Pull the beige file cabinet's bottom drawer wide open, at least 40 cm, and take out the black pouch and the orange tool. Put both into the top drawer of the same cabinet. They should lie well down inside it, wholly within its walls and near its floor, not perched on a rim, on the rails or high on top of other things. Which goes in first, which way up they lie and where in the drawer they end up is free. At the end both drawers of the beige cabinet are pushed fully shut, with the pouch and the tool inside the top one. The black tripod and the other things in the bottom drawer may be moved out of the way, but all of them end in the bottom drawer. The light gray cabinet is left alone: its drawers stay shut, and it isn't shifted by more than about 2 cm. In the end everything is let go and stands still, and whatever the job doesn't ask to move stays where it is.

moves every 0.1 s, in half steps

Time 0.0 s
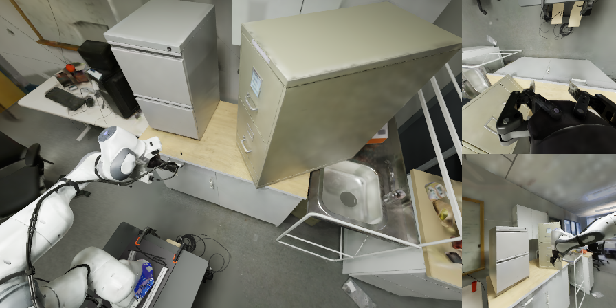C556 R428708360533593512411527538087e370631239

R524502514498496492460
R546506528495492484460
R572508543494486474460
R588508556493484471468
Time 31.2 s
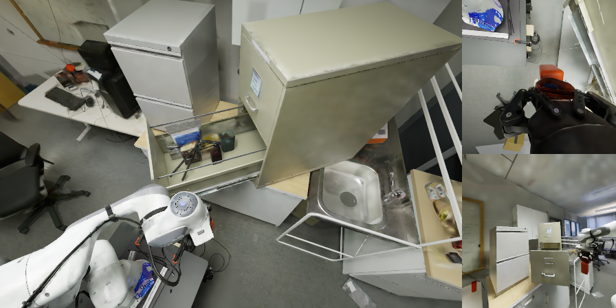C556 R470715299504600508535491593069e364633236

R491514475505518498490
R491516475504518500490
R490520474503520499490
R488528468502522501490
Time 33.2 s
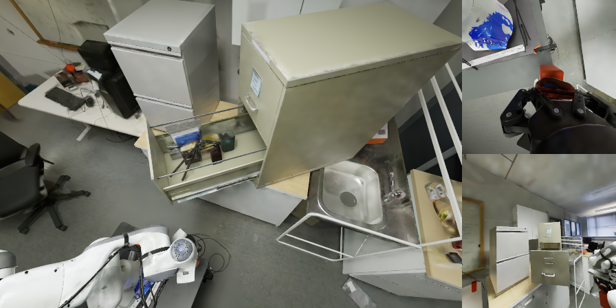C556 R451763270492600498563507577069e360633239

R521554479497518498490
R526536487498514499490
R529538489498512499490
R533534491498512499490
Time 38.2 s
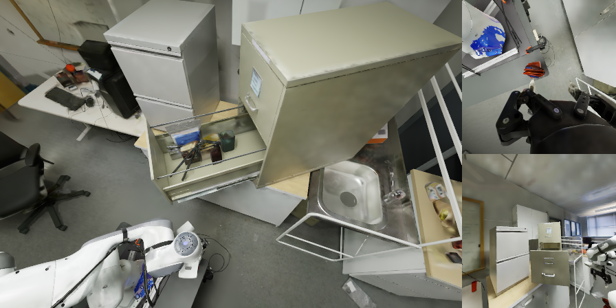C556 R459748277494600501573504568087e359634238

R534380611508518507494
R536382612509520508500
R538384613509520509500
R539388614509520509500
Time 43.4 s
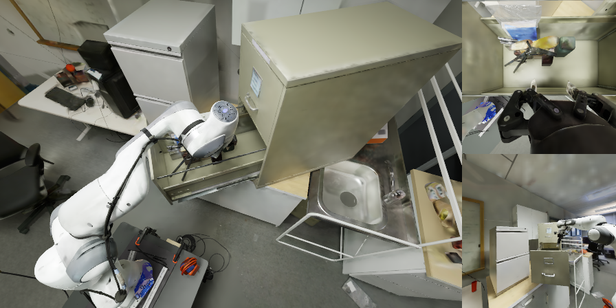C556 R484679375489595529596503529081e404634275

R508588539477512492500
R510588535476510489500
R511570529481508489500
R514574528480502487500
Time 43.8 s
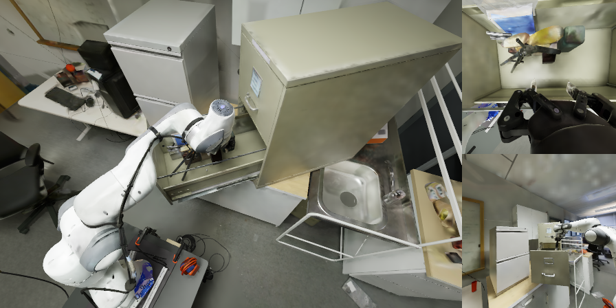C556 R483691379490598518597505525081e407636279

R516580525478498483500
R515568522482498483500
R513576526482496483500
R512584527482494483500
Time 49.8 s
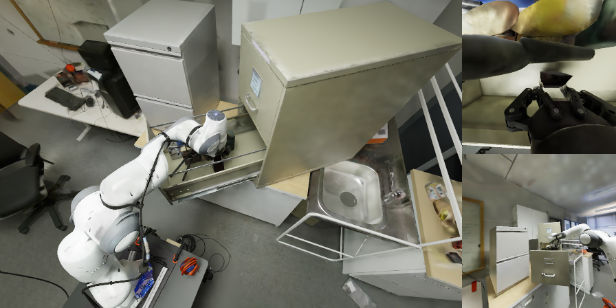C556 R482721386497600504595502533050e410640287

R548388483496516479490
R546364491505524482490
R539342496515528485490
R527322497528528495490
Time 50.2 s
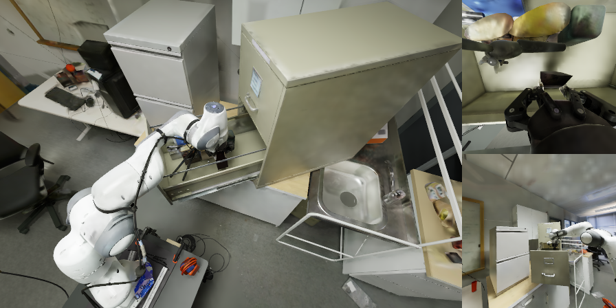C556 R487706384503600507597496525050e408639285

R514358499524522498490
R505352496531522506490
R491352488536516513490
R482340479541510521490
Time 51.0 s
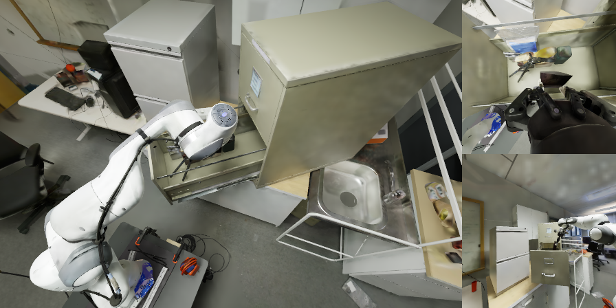C556 R481669376484589542597506524050e402632271

R461386430532460504490
R462400428531458499490
R465418423527454492490
R466430417525452489490
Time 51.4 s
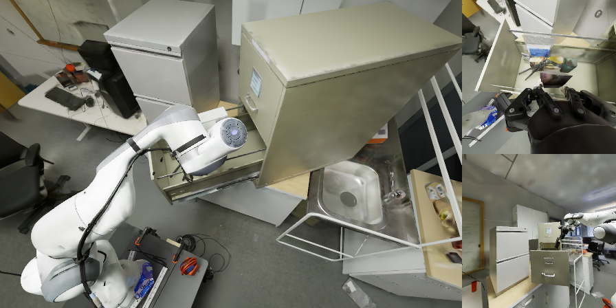C556 R475658365472582550589503546050e399631266

R467448411521452487490
R467460408518452485490
R475470433511466488490
R475480433510466487490
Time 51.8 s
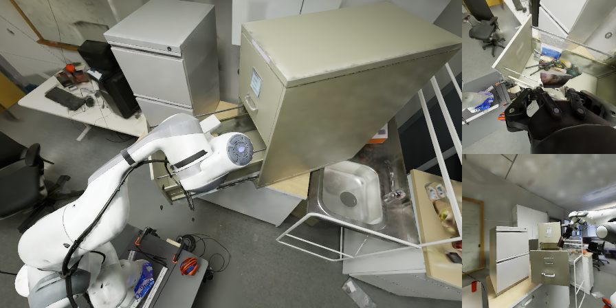C556 R471655353465580549576494565050e397630262

R474488428511464485490
R480490438510470487490
R481498427508470486490
R479504419506468485490
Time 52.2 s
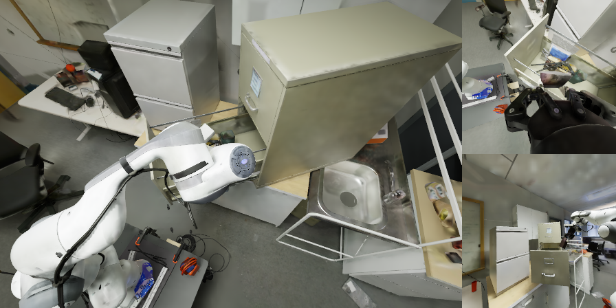C556 R467656344460579547563487576050e395630260

R479506422504470484490
R480516418503470483490
R480524413501470482490
R479528410500470484490
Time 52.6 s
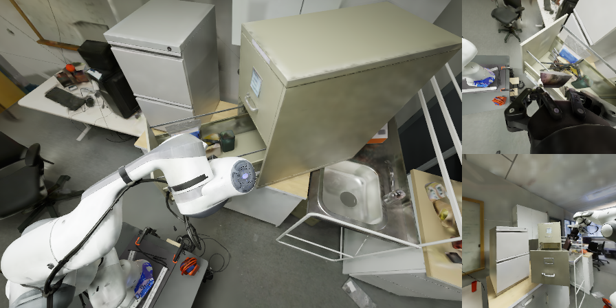C556 R464661334456579543549481585050e392629257

R477534409500470484490
R477540409500470484490
R478544408498470483490
R483528428498480487490
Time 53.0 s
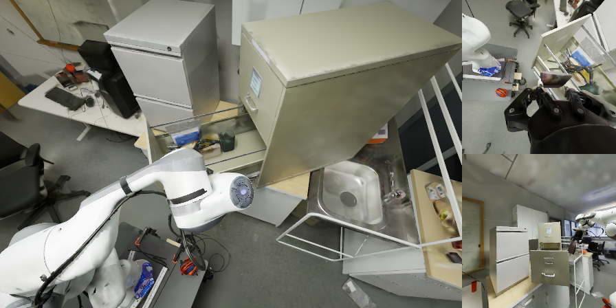C556 R461669323454580537533477591050e388629253

R483530428498480487490
R484534427496480486490
R484544418495478484490
R488532431496482486490
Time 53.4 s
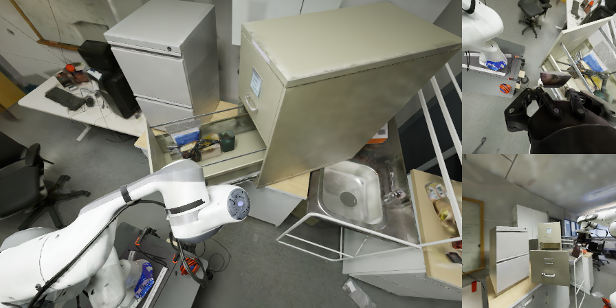C556 R457677314451581532522476595050e385629250

R491534431496484486490
R493538430497484485490
R495546424496482482490
R500534438496486482490
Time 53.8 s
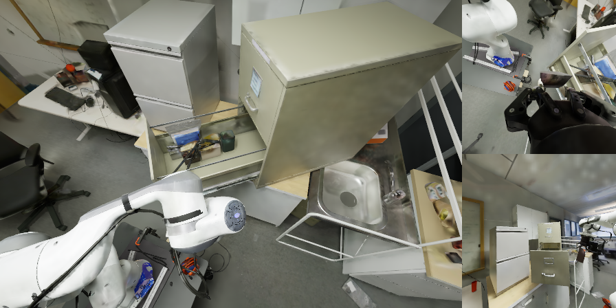C556 R454685305449582527511475596050e381629248

R499536436496486482490
R500540431496486482490
R499548424496484482490
R504536436497490485490
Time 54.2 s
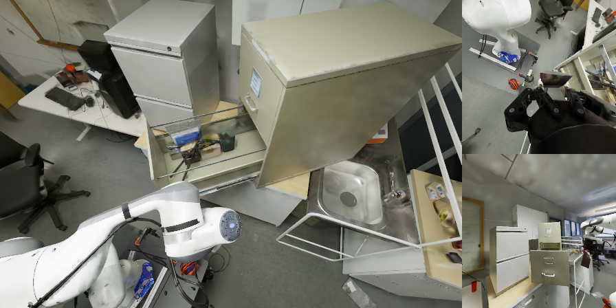C556 R451693297449583523502475597050e377629245

R502538435495490484490
R504540431495490484490
R501548425494488483490
R506534437495490484490
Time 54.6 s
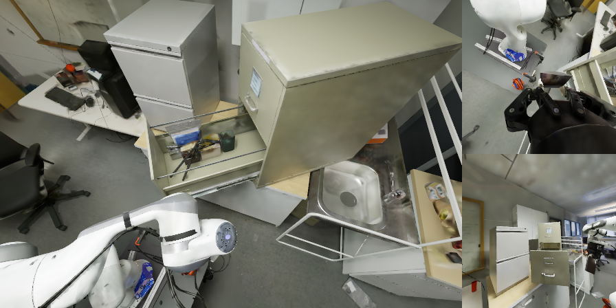C556 R448701289449584519495475597050e374630242

R505536434495490484490
R507540430494490483490
R506546423494490483490
R508534436494494483490
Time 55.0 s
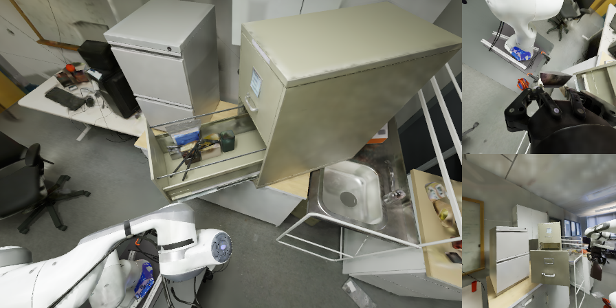C556 R445710281449585516488475596050e371631240

R508536433494494483490
R508538429492492482490
R507546422492492482490
R511534435491494483490
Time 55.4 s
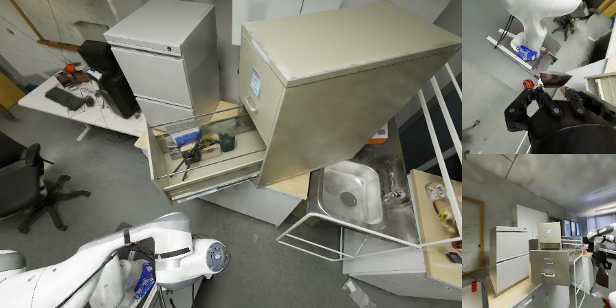C556 R442719273450586512483477596050e367632238

R510536432491496483490
R512538429489494482490
R511544419489494482490
R516532431491496483490
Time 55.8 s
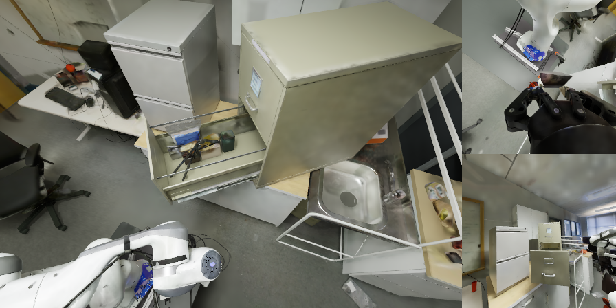C556 R439727265451587508479479596050e364633236

R514534430489496482490
R516538426489496482490
R515546419487496482490
R518532430489498482490
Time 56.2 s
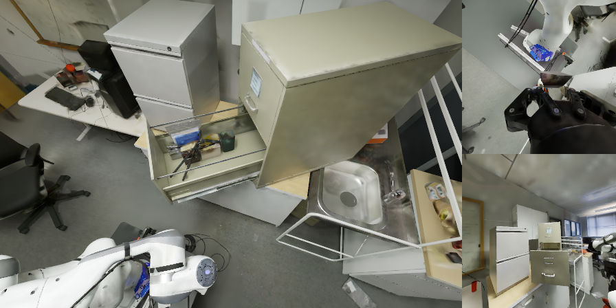C556 R437736257452588504476483596050e362634236

R519534428489500482490
R523538426488498480490
R523548419487498479490
R523534430490500481490
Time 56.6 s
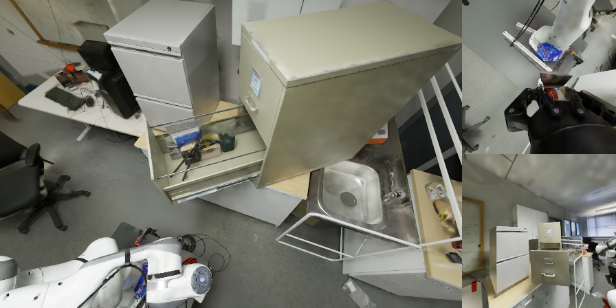C556 R435745250455589501474486596050e360634235

R525538431491500479490
R529542427489500478490
R531550421489500475490
R530532434491502479490
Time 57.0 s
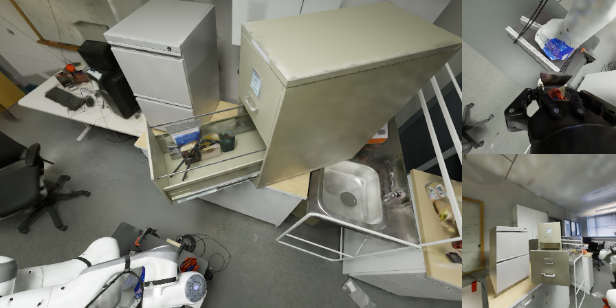C556 R434755243459591499473489596050e359635235

R532538435491502479490
R535544433490500476490
R536546431490500476490
R535556433489500478490
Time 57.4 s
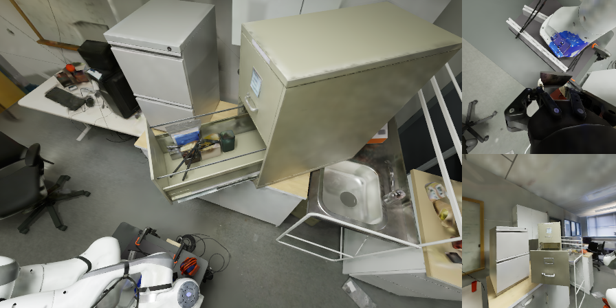C556 R433764238465594498473492596050e358635236

R536564435490500481490
R538548441488500484490
R537548445489500487490
R541546447488500489490
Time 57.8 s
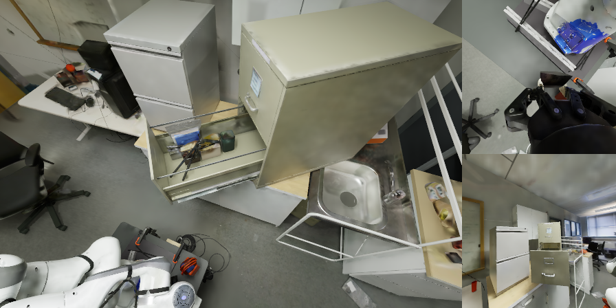C556 R433774236469595498473494596050e363633237

R542536450490500490490
R541534452489500491490
R542528454491498492490
R541524456491498492490e561490506
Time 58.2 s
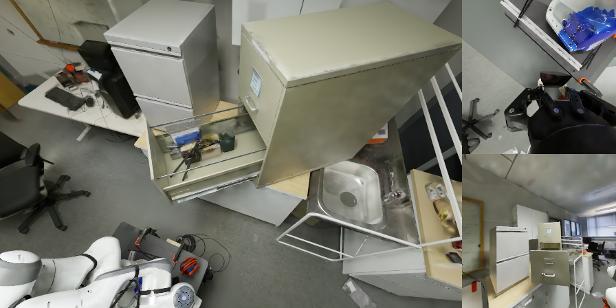C556 R433781235470595497473494596050e371631238

R542516457491498492490
R545512461491498492490
R546508464491498491490
R546508464491498491490
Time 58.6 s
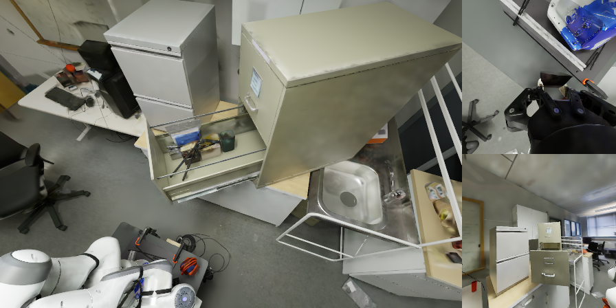C556 R432785234470595497474494596050e376630239

R545508465491498491490
R545508465491496492490
R546508466491496492490
R546502466491496492490
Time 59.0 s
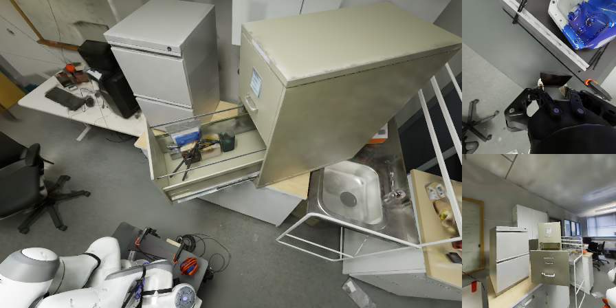C556 R432787234470595497473495596050e380630240

R546496466493498492490
R546492466493498492536
R546492466493498492536
R546492466493498492536
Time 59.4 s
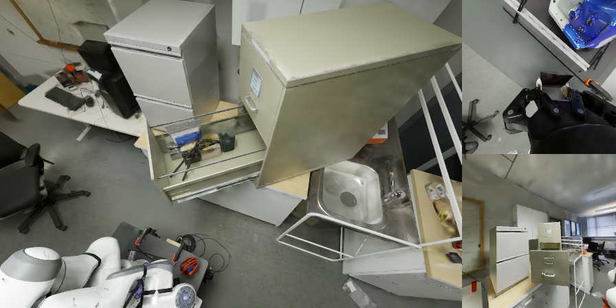C556 R433788234470595496473495596063e381630240

R545492468493498492528
R540492470492498493518
R529494477493498496509
R517496486
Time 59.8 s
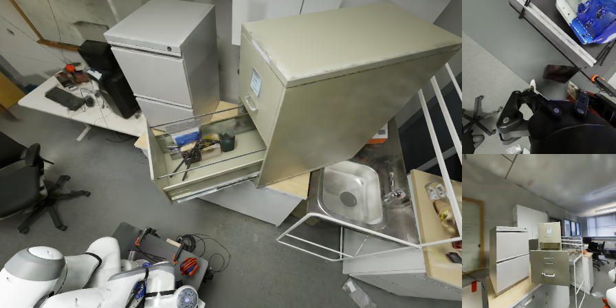C556 R438787230473596494472498596086e382630241

R506498494
hold
hold
R498500503
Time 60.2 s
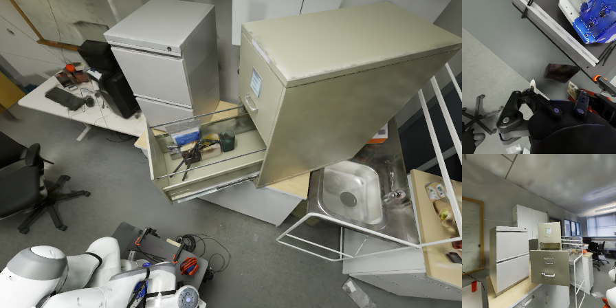C556 R438787230473596493472499596086e383630241

R498500503
R498500503
R498500503
R498500503
R498500503
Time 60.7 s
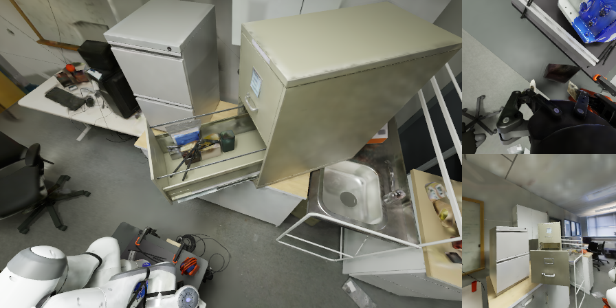C556 R438787230473596493473500596086e383630241

R498500503
R498500503
R498500503
R498500503
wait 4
R505472503
R511444504
R518412505
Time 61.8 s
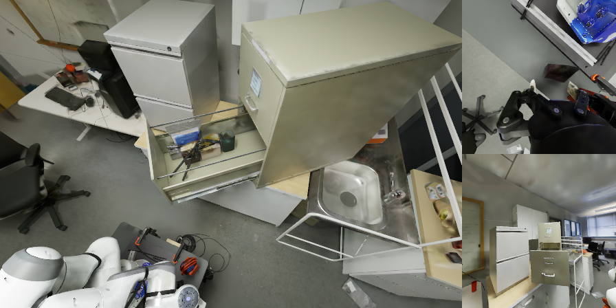C556 R439785230473596492472500596086e380630240

R522386506
R519380506498502499500
R513384510498506499500
R496396523489512496500
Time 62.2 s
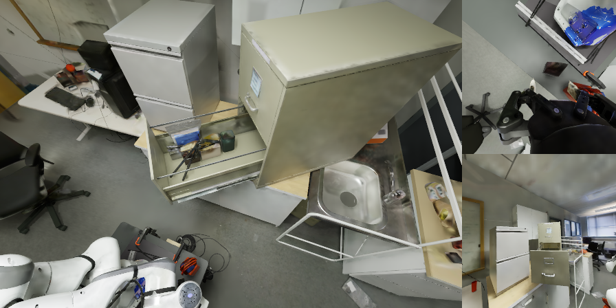C556 R442770231474596490472503596086e366633236

R482406536478518494500
R469414551468520491500
R459420562462518486500
R448422572461512480460
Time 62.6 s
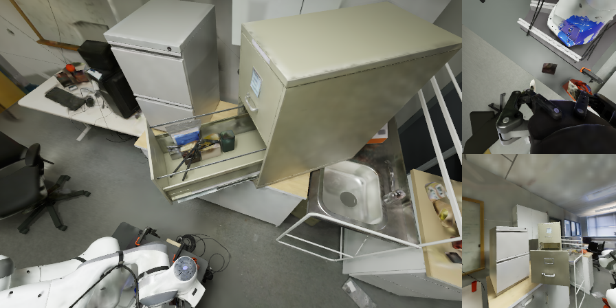C556 R441757238478594475480521596084e353637236

R442422580462506474460
R439420588466494472460e383582446
R438420591467486468460e399588427
R439426588474476469460
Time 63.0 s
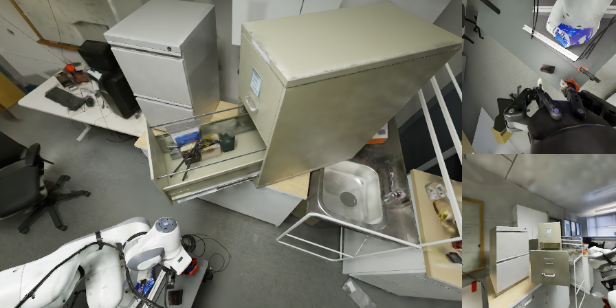C556 R435746251494589455482543589047e340645231

R441430584478470469460
R445436577480464475460
R447440574480460478468
R448442569480458482478
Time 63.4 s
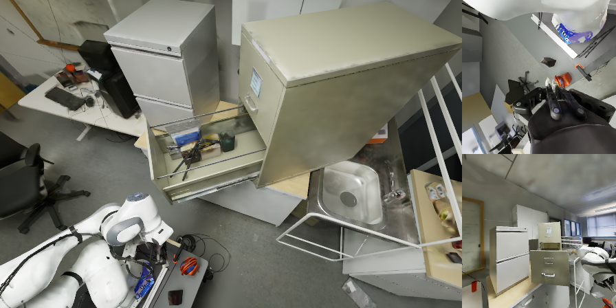C556 R430736264518583447474556578006e336654220

R448444567478458486488
R451440567476458489500e535500462
R451438567474458493500e544482479
R450436568471458495500
